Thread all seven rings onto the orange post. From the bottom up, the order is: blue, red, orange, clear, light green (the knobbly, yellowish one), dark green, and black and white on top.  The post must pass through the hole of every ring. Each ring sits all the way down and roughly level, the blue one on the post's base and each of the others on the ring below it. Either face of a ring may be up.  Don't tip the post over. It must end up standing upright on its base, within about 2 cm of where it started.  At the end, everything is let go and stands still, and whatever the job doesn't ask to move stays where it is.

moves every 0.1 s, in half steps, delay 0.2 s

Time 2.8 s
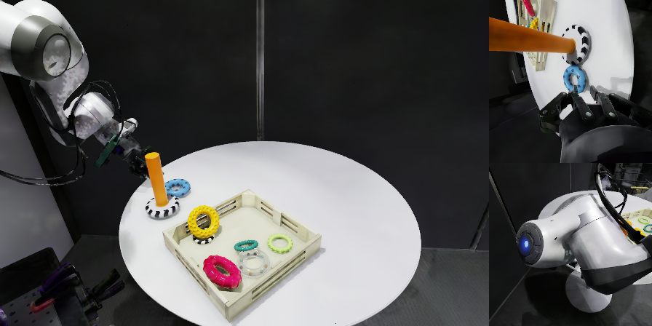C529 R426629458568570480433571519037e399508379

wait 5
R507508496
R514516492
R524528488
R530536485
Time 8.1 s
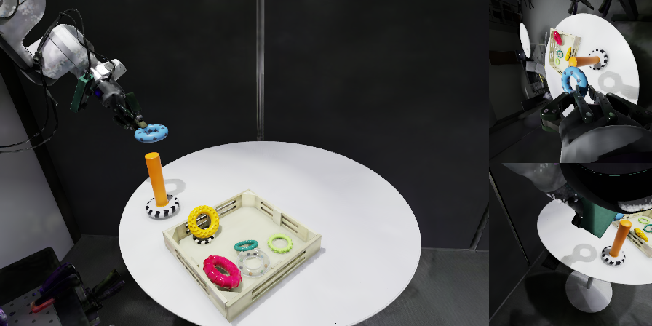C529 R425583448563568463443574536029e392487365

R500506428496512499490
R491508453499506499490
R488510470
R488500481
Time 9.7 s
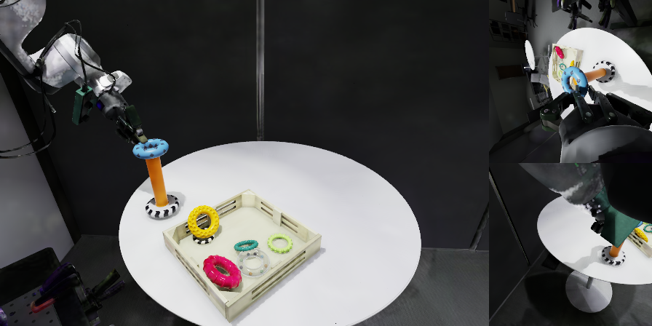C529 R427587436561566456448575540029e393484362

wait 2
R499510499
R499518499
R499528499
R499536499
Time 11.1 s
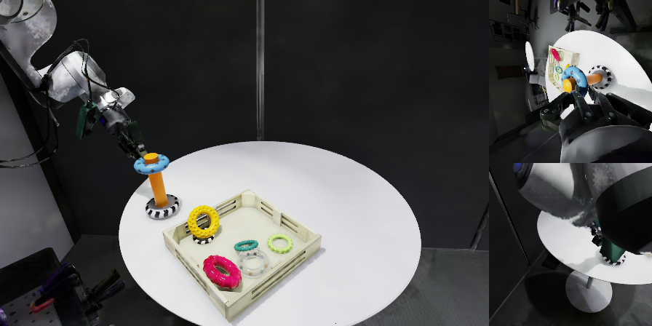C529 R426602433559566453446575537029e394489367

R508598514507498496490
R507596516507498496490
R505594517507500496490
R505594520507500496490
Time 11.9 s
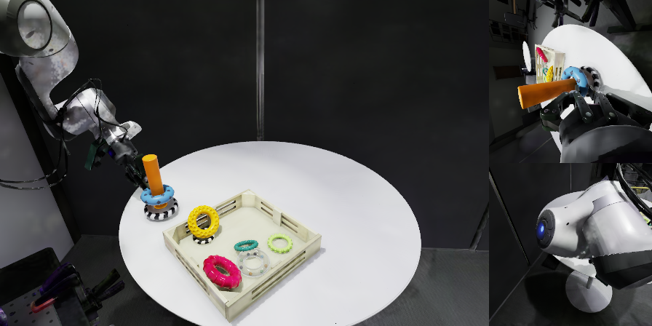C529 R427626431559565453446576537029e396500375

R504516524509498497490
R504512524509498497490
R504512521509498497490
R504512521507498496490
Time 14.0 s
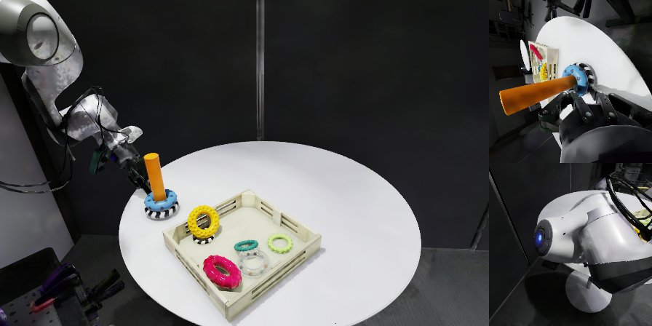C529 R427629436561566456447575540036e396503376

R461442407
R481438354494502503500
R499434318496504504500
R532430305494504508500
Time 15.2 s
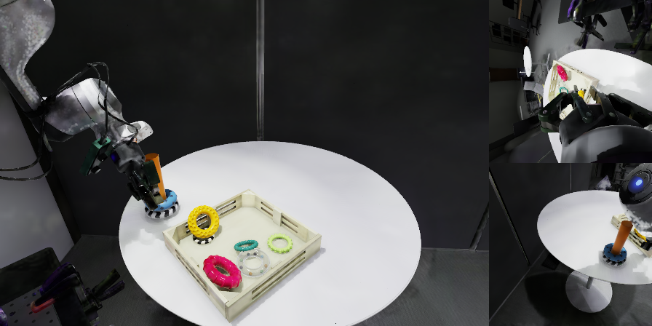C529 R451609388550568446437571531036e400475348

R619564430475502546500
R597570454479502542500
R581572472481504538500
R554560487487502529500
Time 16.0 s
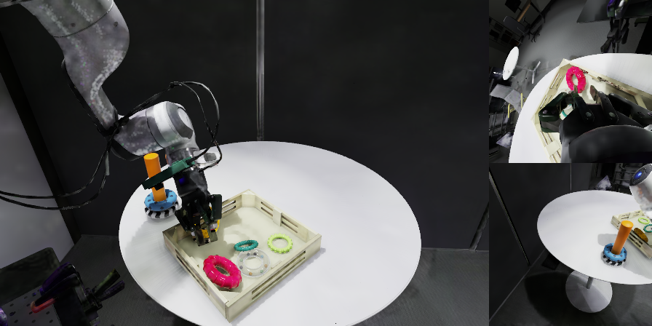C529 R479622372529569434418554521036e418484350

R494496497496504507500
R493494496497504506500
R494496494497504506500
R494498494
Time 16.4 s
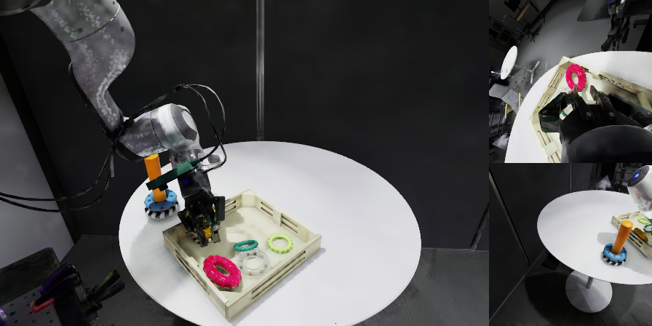C529 R479623373527569433417553521036e419486351

R496498496
hold
hold
hold
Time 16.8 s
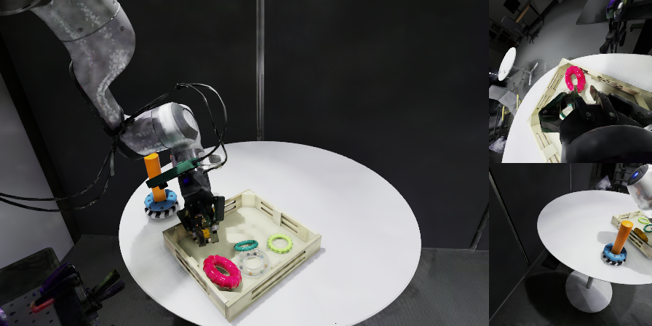C529 R479622372525569432417551521036e419486351

hold
R503508494
R506514489499500499500
R509520480
R512526475
R515530472500498494500
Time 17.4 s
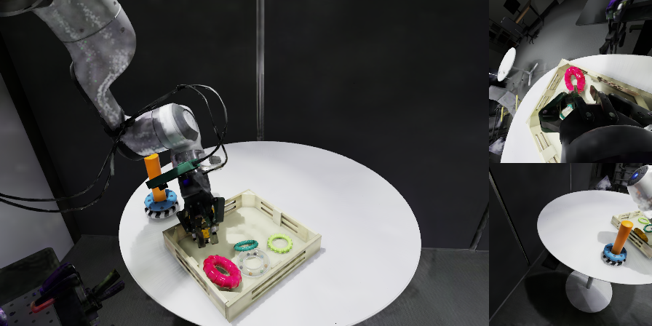C529 R478623371525569431417551521036e420487351

R517532472502496493500
R517532478503494492500
R514528480504496493500
R509520486506496492500
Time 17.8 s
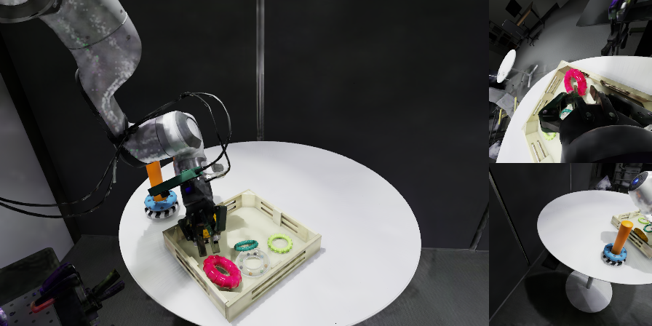C529 R480627367524567430416551520036e421488352

R506512492506496492500
R504508496506496492500
R503506497506496492500
R504506499504496493500
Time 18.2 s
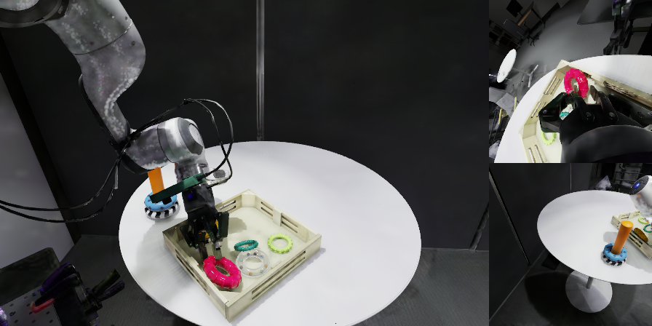C529 R481629366524567430416551520036e422489352

R503506497506496494500
R500504497504498496500
hold
R500496497
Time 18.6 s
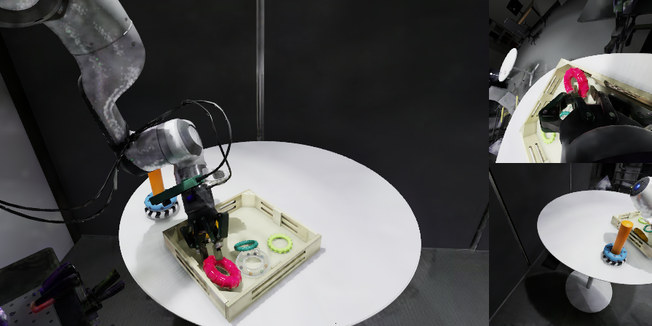C529 R481630366526567431417552519036e422489352

R501492499
R501492499
R500492500
R500494500
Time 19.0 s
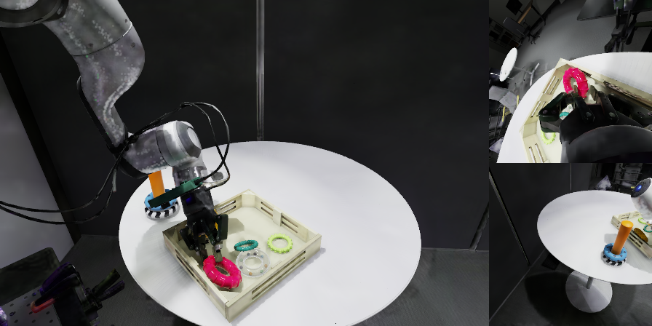C529 R481630365527568432418553520036e422489352

hold
hold
hold
hold
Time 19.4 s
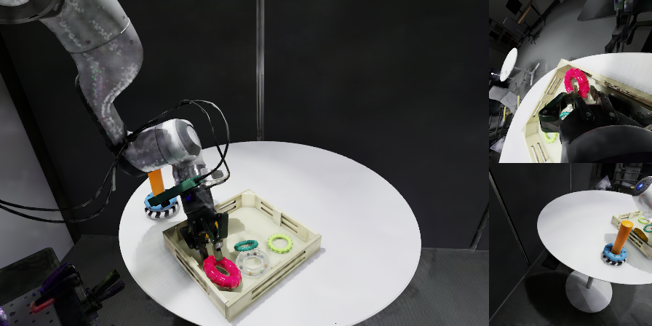C529 R481629365527568432418553520036e422488351

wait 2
R499502501500500500463
R499502501500500500463
R499502501500500500466
R499502501500500500472
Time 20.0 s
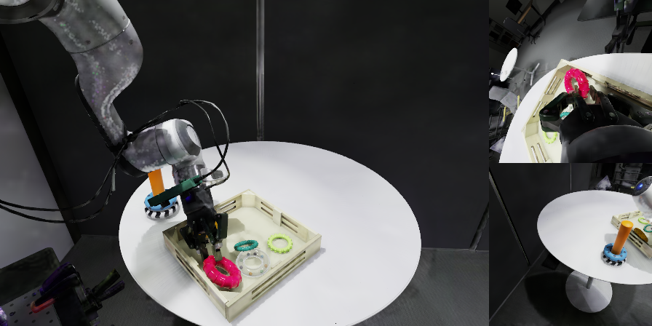C529 R481629365527568432418553520031e422488351

R499502501500500500472
R499502501500500500472
R499490501
R499476501
R494446508
R491420514
R470396543500500497490
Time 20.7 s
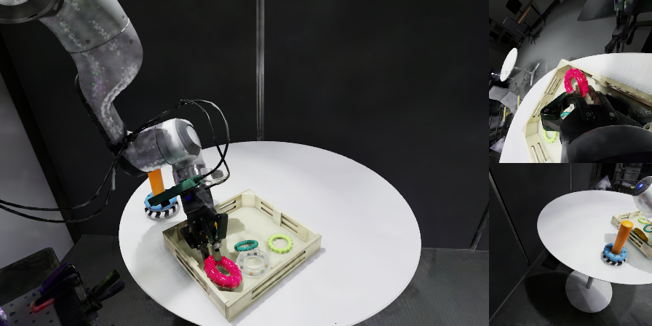C529 R481629366528568432418554520028e421488351

R445384570499502496490
R422378595499504493490
R412380610500504492490
R412380616500506489490
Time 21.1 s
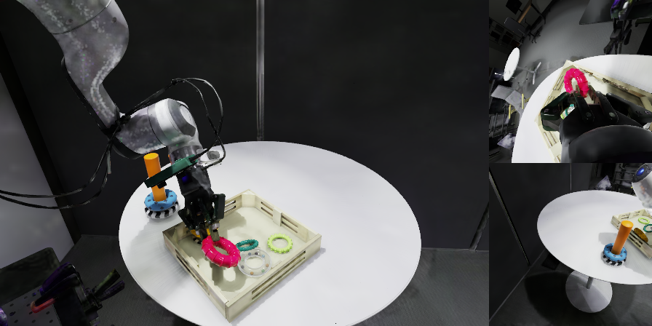C529 R479617373530569434419555521028e416482349

R413382614502508484490
R412384610503510480490
R410386606505512476490
R405392606508514473490
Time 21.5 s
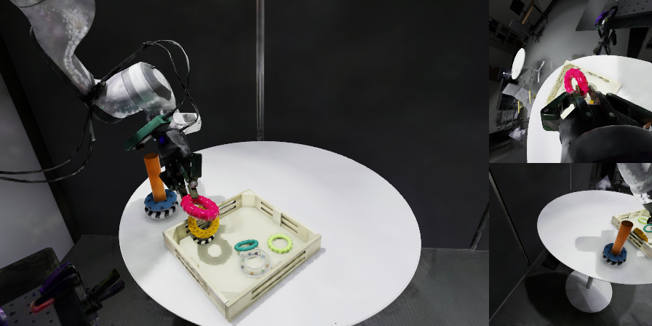C529 R466600390535568435423560522028e406478349

R399398609509514469490
R393420617512516466490
R386442624513516462490
R390478623513518462490
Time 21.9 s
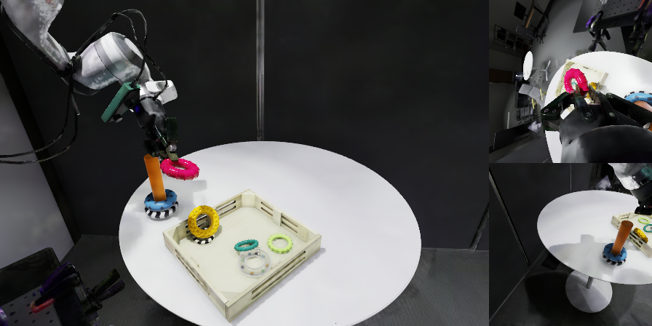C529 R451582409544565438435571528028e397477352

R397510621513518462490
R420532605510516468490
R440542591508514470490
R466546566503512477490
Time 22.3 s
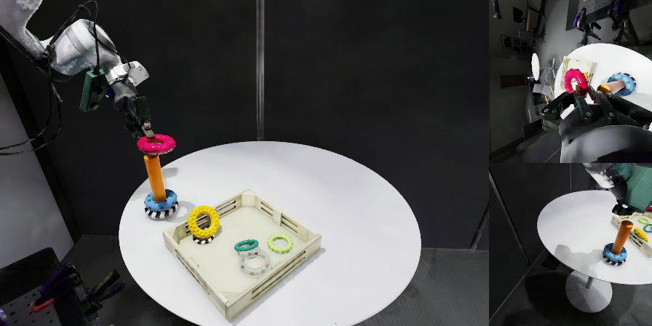C529 R435578424552563442448577537028e392480358

R482546545500510483490
R495540527499510490490
R501532516496508493490
R504518510497506494490
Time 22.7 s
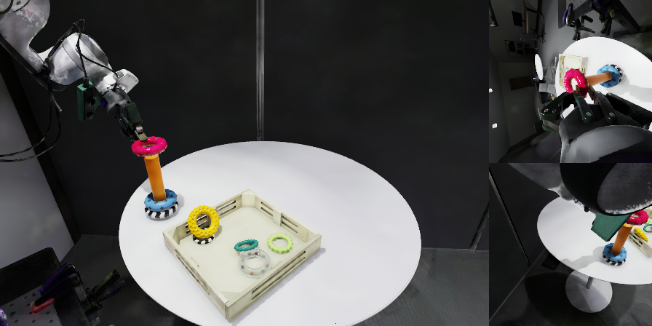C529 R428585433556560443457580542028e390488367

R504506507497506494490
R501500507497504494490
R500496506497504494490
R500498506496504496490
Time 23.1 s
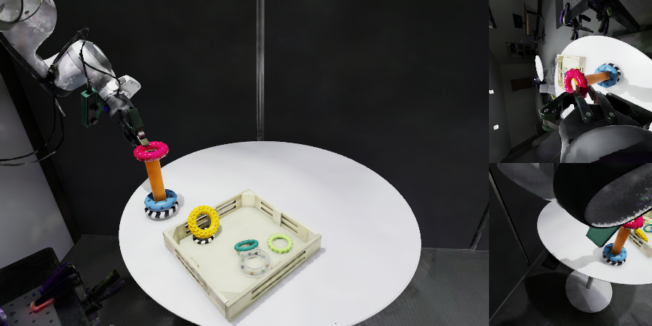C529 R429589434556560443458580543028e390491369

R499498504496504496490
R499500504497504497490
hold
hold
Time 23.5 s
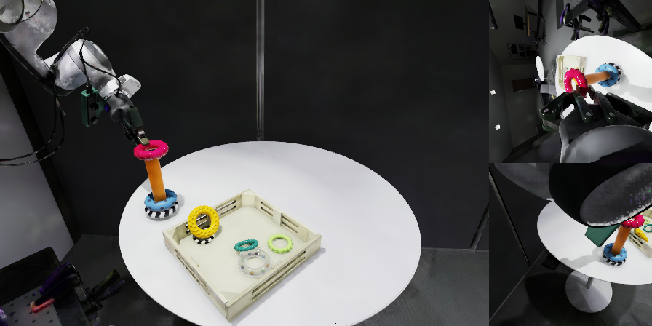C529 R429588435556559442459581542028e390492370

hold
hold
hold
hold
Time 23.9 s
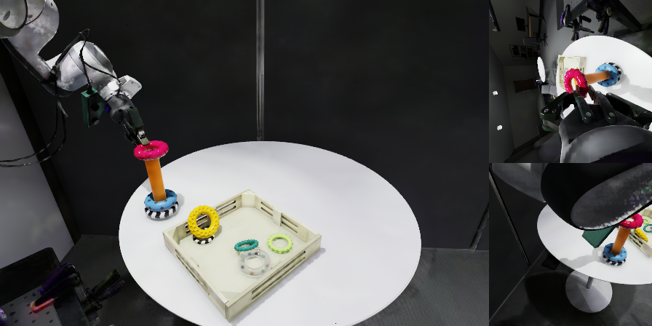C529 R429589435556558441461582542028e390493371

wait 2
R499506496
R499514496
R500524494
R500532494
R500540494
R500544497
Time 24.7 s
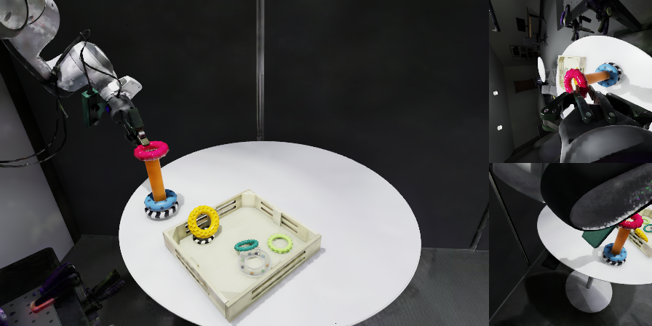C529 R429590435556558440461582542028e390494372

R501560499
R503572500
R503584500
R501590499
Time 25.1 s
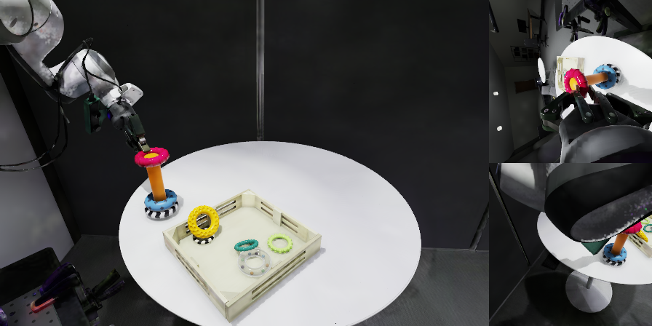C529 R429595434555557439461582542028e390496373

R501592499
R503590500
R504588501
R506584503
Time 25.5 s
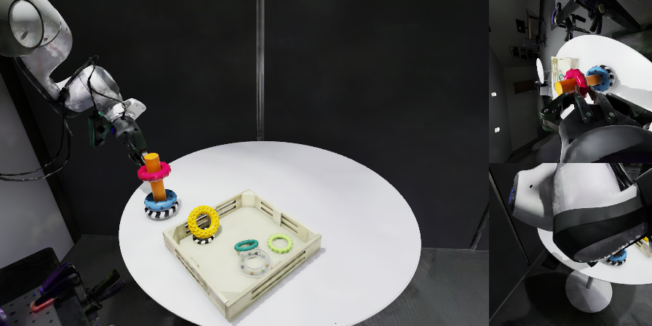C529 R428607434555557439461582542028e391501376

R504568504
R504554507
R503534511
R503520511
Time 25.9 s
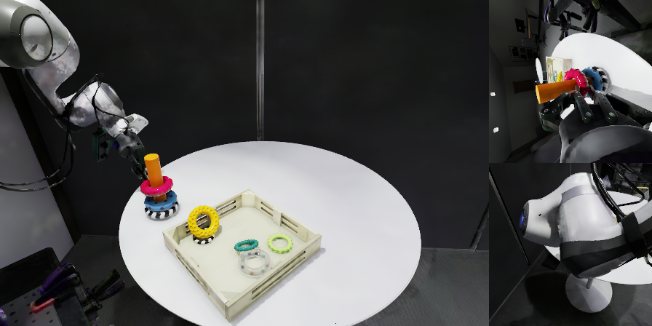C529 R429618432555557439461582541028e391506379

R503512511
R501508510
R503508509
R503510509
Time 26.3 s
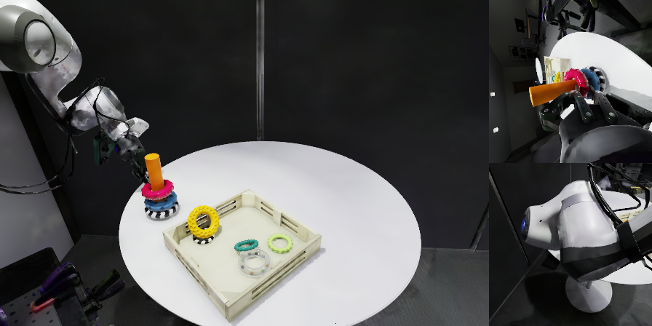C529 R429620433555557439461582541028e391508380

R503508506
R503506503
R500504500
hold
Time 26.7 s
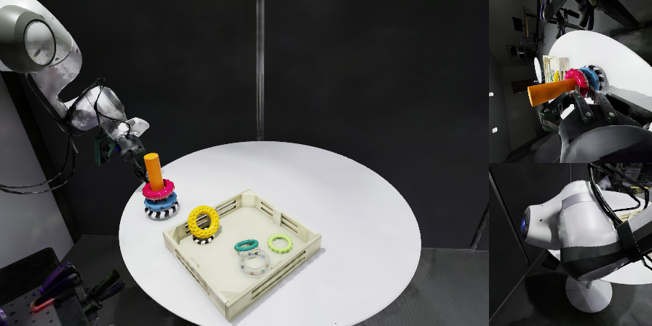C529 R429621434556558440461582542028e391508380

hold
hold
hold
R500500497500500500514
R500500497500500500508
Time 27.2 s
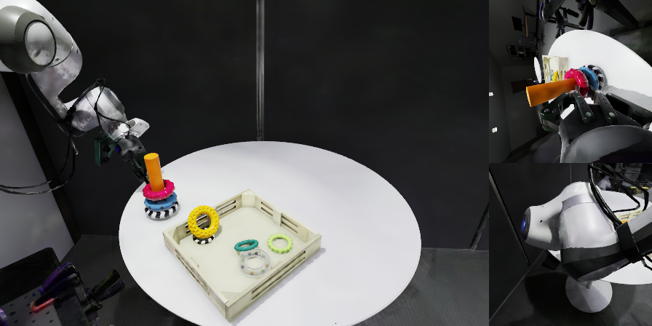C529 R429621434556558441460581542028e391508380

R500500497500500500508
hold
R491492506
R484482515
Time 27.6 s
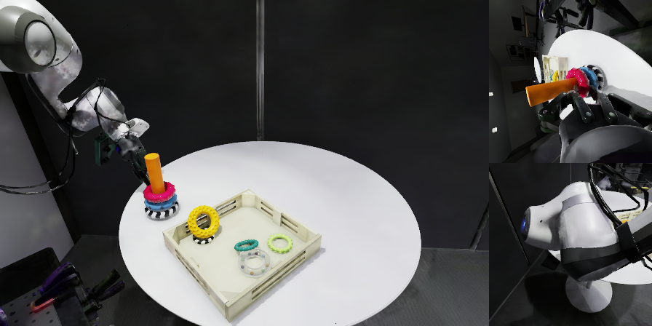C529 R429621434556558441460581543035e391508380

R487468529
R491452542
R536444540
R579446535499502504500
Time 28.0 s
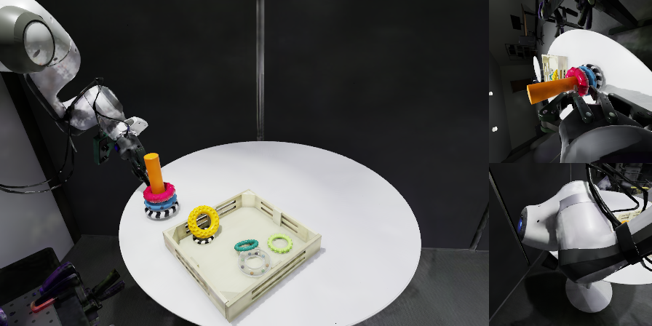C529 R428620436557559442460581543035e391508380

R627452516508506514500
R657458496517510526500
R652470465535518542500
R634478435547524555500
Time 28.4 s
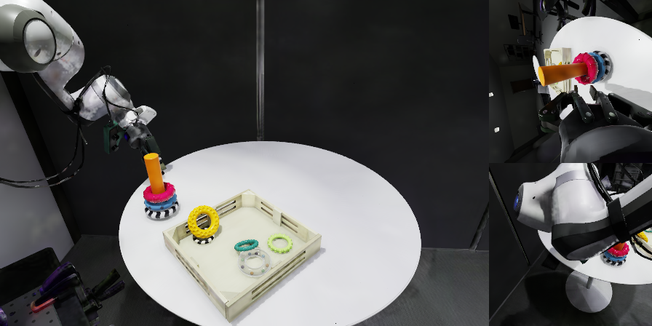C529 R439614441556561443461579547035e394507379

R591488401555530566500
R554492381558532572500
R529494366557532570500
R521494360554532567500
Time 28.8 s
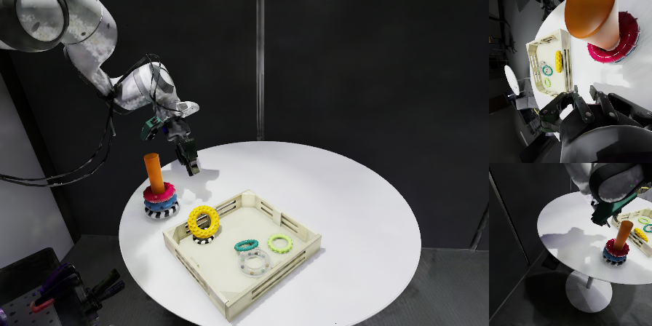C529 R465614433526587458452549572035e411495364

R514494370539524552500
R511492387528514537500
R497490425518506522500
R484488457512500513500
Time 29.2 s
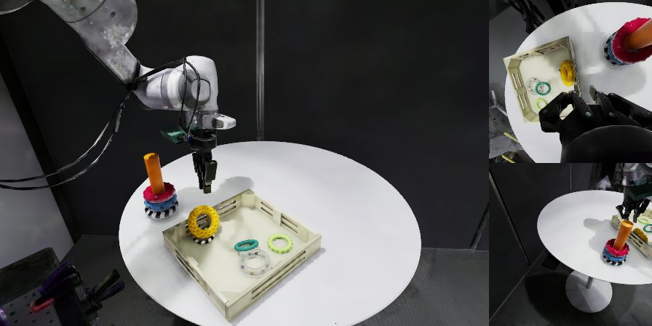C529 R473615412494597477455518588035e420484348

R476484487508498509500
R473482501506496506500
R479482507506496506500
R481484507506496506500
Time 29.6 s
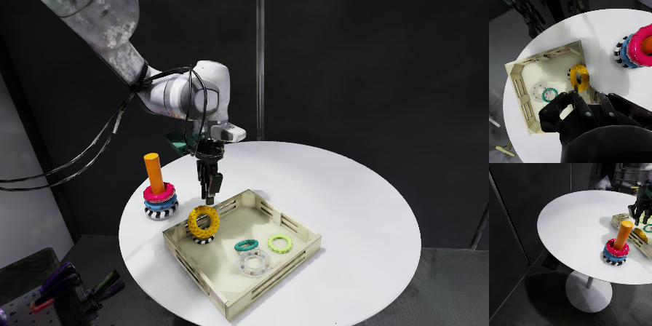C529 R474616406490597479456514589035e421481343

R486484505506498506500
R487486504504498504500
R490486501
R494490500
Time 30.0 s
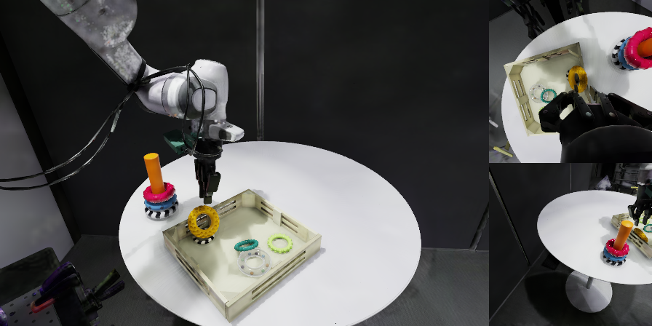C529 R472615406489597480455513588035e420481342

R496494499
hold
hold
hold
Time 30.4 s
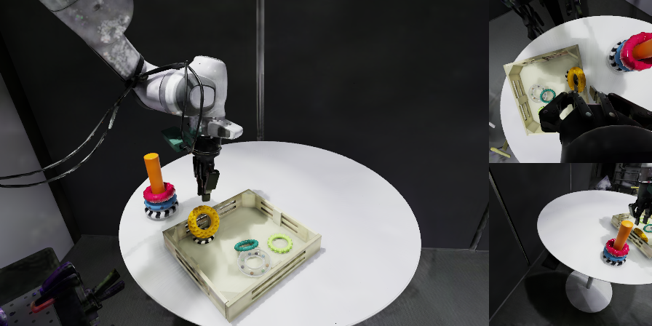C529 R472613407489598481455512588035e419480341

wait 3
R500510500
R499518499
R497530497
R497540497501502499500
R499548499
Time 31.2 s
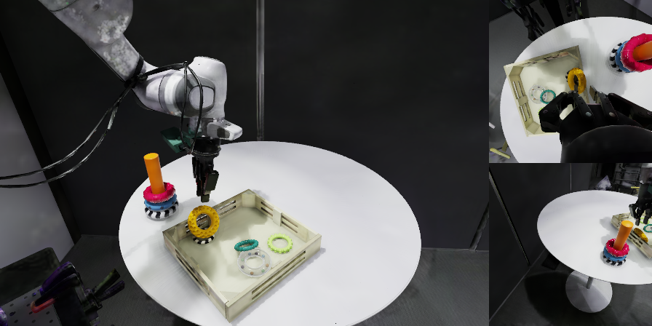C529 R471614406488597481454512588035e419480341

R501552499
R503548497500502494500
R507542499500502494500
R510530499499502493500
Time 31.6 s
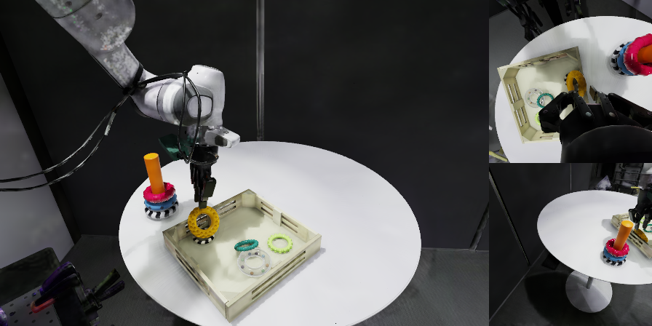C529 R469619405488598482454511588035e420481342

R513522499499502493500
R514514500499502493500
R514512500497502494500
R514512500497502494500
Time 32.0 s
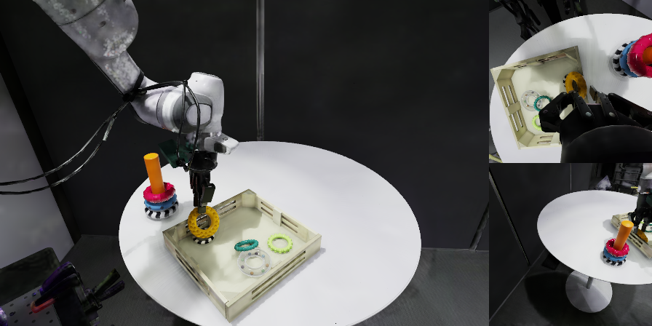C529 R468622405487598483454510588035e421482342

R514512500497502494500
R513510502497502494500
R508508503
R504506504
